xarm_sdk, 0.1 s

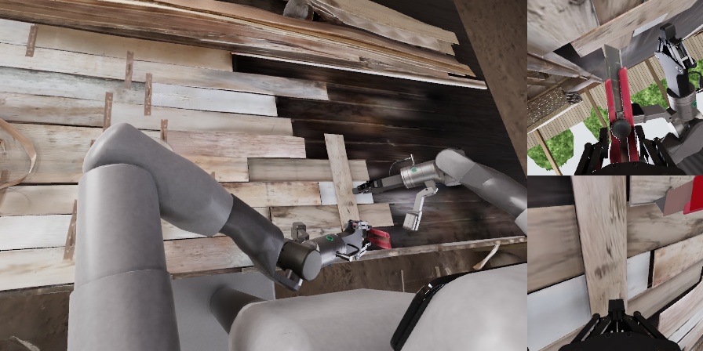R 326 -315 33, -1 57 -82, -1 82 57, 0. L 187 -247 133, 17 -91 -37, 92 1 39, 33. Camera 145 195 701, 31 -30 -90, -8 -95 29
right.set_servo_cartesian([326.2, -314.5, 33.4, 145.4, -0.2, -179.2])
right.set_gripper_position(0)
left.set_servo_cartesian([187.2, -246.8, 132.6, 133.2, 57.4, 48.7])
left.set_gripper_position(383)

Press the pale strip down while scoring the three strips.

right.set_servo_cartesian([327.2, -317.1, 42.6, 145.4, 0.2, -179.2])
left.set_servo_cartesian([189.7, -243.9, 141.0, 132.8, 57.6, 48.4])
left.set_gripper_position(210)
